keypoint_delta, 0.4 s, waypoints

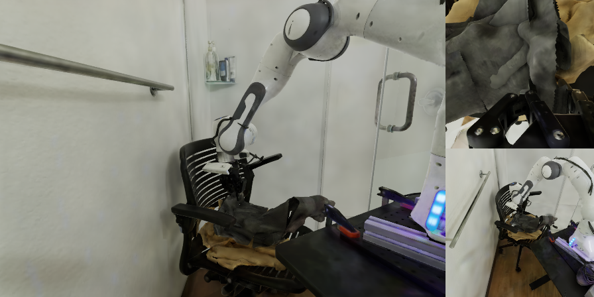R 39 403 863, 14 99 0, -73 10 68, 36. Camera 396, -1 21 98, 100 4 0

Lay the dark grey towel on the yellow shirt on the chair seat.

R501539491479503527530496479
